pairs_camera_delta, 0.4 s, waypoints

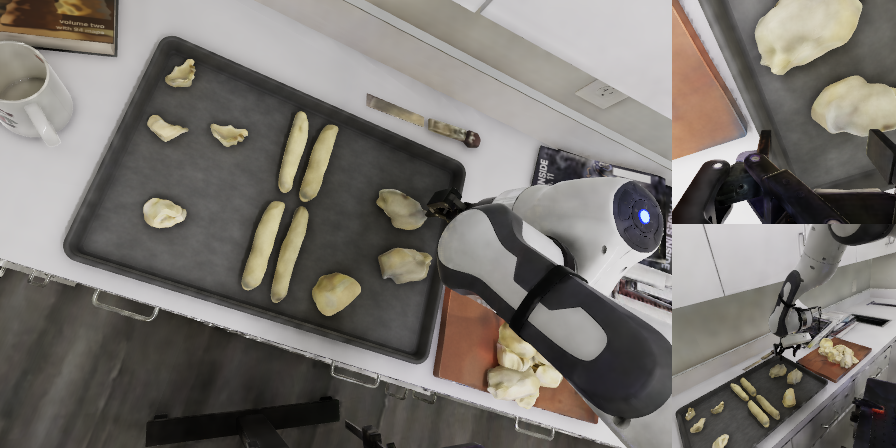R 188 3 741, -29 3 96, -76 -61 -21, 74. Camera 724, 32 -20 -93

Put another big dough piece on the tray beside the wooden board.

position x=+154 y=+68 z=+19 rotation rx=+6.8 ry=-7.4 rz=-20.0 grip=-1
